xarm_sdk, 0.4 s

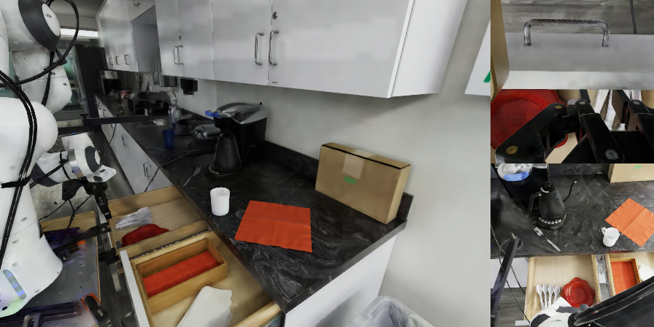R 168 399 -51, 13 0 -99, -4 100 -1, 30. Camera 194 -592 511, 50 78 -37, 85 -53 2
arm.set_servo_cartesian([168.5, 399.4, -51.0, -179.7, 7.6, -177.6])
arm.set_gripper_position(289)

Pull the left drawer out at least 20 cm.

arm.set_servo_cartesian([166.3, 402.6, -50.6, -180.1, 7.7, -177.7])
arm.set_gripper_position(290)
